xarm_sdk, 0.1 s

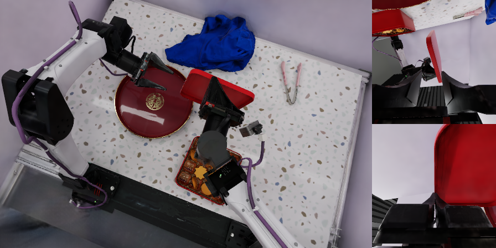R 375 3 285, 100 2 -5, -5 20 -98, 2. L 374 150 192, -1 -90 -43, 98 -10 18, 49. Camera 153 0 757, 20 8 -98, 35 -94 0
right.set_servo_cartesian([374.8, 2.7, 285.0, -92.9, 11.3, -89.3])
right.set_gripper_position(18)
left.set_servo_cartesian([374.2, 149.8, 191.6, 157.6, 62.5, 64.4])
left.set_gripper_position(464)

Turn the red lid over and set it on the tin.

right.set_servo_cartesian([374.6, 3.9, 307.2, -90.1, 15.0, -89.8])
right.set_gripper_position(0)
left.set_servo_cartesian([381.2, 152.4, 195.4, 179.4, 69.9, 89.7])
left.set_gripper_position(468)
